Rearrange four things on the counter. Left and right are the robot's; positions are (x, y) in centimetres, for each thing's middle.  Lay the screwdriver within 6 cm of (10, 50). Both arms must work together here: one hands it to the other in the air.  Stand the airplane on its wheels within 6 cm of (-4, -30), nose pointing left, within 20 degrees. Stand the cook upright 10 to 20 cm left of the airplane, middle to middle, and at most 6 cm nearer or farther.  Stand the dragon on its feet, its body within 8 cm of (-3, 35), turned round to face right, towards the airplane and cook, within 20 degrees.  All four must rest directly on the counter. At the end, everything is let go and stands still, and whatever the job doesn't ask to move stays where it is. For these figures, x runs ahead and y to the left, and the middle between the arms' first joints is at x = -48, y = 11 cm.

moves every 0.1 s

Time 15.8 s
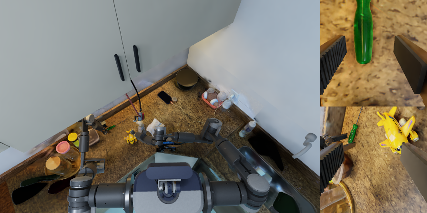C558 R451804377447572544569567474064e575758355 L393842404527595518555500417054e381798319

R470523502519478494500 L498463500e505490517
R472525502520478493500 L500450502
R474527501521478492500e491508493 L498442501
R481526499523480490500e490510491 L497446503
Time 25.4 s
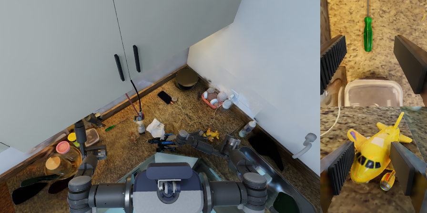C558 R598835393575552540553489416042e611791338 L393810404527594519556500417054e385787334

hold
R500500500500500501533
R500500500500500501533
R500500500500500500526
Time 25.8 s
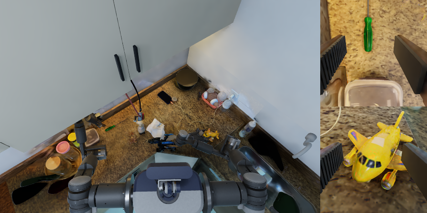C558 R597835393575552541553490416069e611791338 L393810404527594519556500417054e385787334

R500500500500500500509
hold
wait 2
R495497498
R491495496
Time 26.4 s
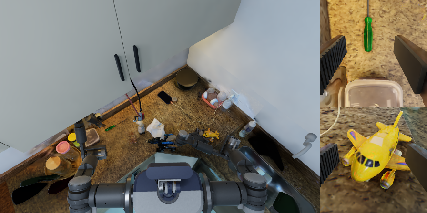C558 R597835392575552540553489416073e610791339 L393810404527594519556500417054e385787334

R482490495499499501500
R475485494498498501500
R462479498496494503500
R453476502494490505500
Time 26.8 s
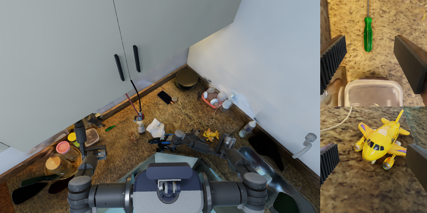C558 R585829390571556542558486420073e603789341 L393810404527594519556500417054e385787334

R446475509492485508500
R443476513490482509500
R442478515489480509500
R442480515489478509500
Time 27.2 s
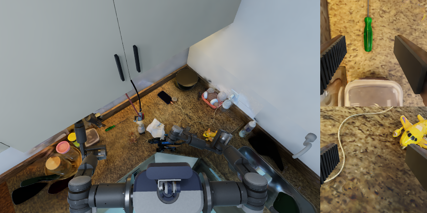C558 R561821394551571548579482442073e595782346 L393810404527594519556500417054e385787334

R442482512490475509500
R441484510491474509500
R440486508492473508500
R440488506493472508500e497484510
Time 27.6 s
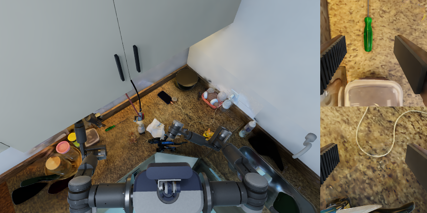C558 R535815397521583551597487481073e591777350 L393810404527594519556500417054e385787334

R440490504496472507500e500486510
R442490504498472506500
R442493502499472506500
R441495500500473506500
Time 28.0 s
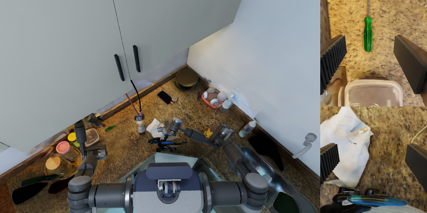C558 R509812397491586551597496524073e590773352 L393810404527594519556500417054e385787334

R441497499501474505500
R441499500502474505500
R442502500503476504500
R443504500504478503500
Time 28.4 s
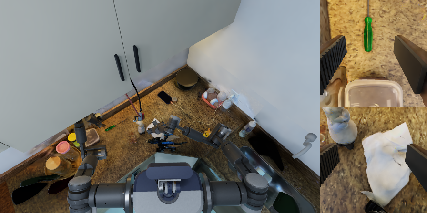C558 R484812397466582546581500559073e588772352 L393810404527594519556500417054e385787334

R451507500503483503500
R462510501502488502500
R476510503501493501500e493496500
R487509503501497500500e496496502
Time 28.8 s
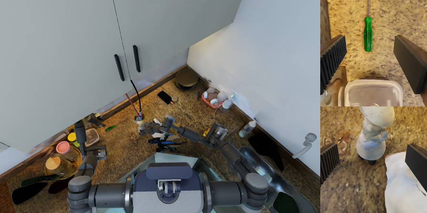C558 R470815398457580542570500571073e584771352 L393810404527594519556500417054e385787334

R496505503
R499501500
hold
hold
R497504502
